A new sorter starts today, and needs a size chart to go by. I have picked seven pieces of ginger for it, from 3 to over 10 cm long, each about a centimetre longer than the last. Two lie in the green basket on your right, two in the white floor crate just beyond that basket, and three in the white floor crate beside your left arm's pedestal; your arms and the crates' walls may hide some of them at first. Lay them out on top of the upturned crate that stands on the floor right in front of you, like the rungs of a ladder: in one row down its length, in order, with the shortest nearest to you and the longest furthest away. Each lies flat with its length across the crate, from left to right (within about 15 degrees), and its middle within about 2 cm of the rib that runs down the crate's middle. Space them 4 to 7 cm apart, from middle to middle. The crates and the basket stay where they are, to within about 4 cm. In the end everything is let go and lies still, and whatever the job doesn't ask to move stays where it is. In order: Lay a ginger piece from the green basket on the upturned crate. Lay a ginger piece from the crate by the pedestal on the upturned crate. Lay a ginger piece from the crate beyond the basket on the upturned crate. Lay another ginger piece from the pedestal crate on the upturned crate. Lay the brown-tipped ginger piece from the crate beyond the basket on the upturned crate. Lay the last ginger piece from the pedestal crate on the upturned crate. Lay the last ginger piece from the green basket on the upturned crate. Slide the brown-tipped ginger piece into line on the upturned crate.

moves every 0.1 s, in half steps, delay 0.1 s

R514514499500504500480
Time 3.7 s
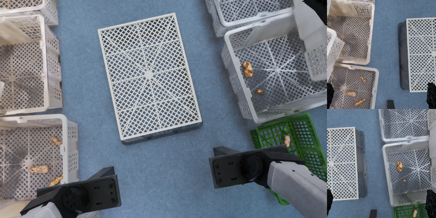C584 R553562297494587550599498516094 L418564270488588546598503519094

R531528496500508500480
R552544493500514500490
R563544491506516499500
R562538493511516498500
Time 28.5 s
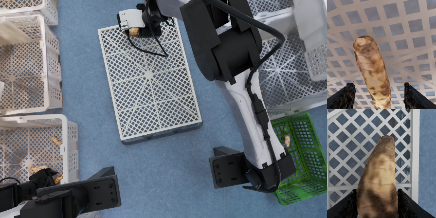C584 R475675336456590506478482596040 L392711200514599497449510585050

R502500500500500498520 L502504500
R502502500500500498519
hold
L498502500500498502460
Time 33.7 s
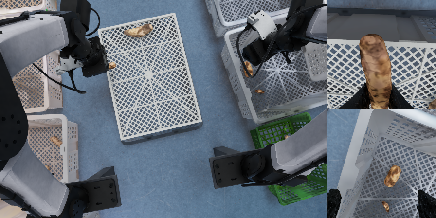C584 R570664316488597521579497561078 L451658302511599497476506597020

R573546500498534500500 L566496537488506500490
R564552504500532498500 L569500535487506502490
R556558506502532498500 L569500535487506502490
R546564503502532498500 L567502535487506502490
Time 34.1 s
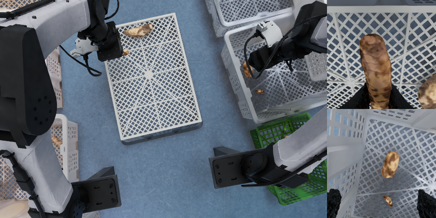C584 R578673313490598518587500549078 L461659314511599497479505598020

R538568501502530498500 L565506531487506502490
R538570505505530497500 L566512529486504501490
R535570507505528497500 L566516527486504501490
R532566512507524495500 L554530516487504502490
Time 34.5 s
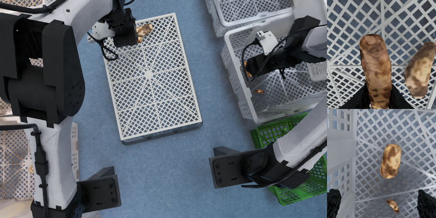C584 R581686310491598517592502539078 L471662325512599498481505598020

R529556518507520495500 L538536501489504502490
R527544521507518495500 L526538491489502502490
R525534521507516495500 L520534493491502502490
R523526517507514497500 L519524497
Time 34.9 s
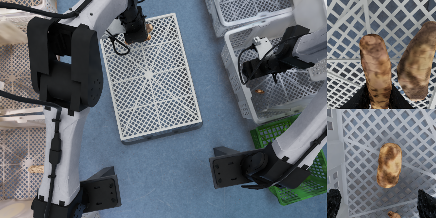C584 R582695310493598517594501534078 L477668329512599497482506598020

R519516510505510497500 L518518491494502501490
R517506507504510499500 L515514485494502501490
R517500507502508498500 L512514480493502503490
R517500507502508498500 L512514482493504503490
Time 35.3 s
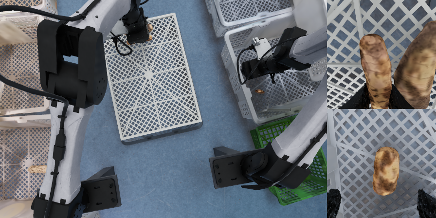C584 R583698311494598519595500532078 L477672330512599497481506598020

R517500505502508498500 L510518478491504502490
R516500503502508498500 L509520473489504502490
R514502501500508500500 L507516473489504502490
R510502500 L508510477491504502490
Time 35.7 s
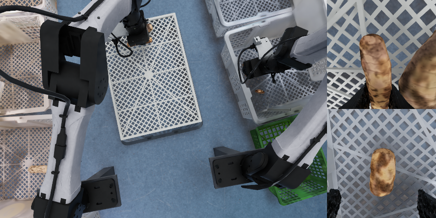C584 R584698312495598520595499531078 L477674329511599495481507598020

R504502501 L508506479491504502490
L510506479491504502490
R496502497 L510504479491504502490
R496500497 L510502481493504503490
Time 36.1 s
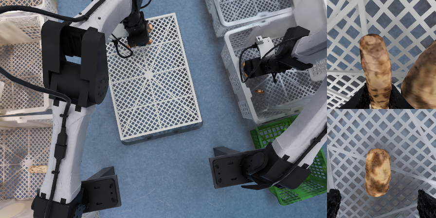C584 R585698312495598520596499528078 L477675328511599494481508598020

R498500498 L509498483494504501490
L509496485496504501490
L504496489
L501496494
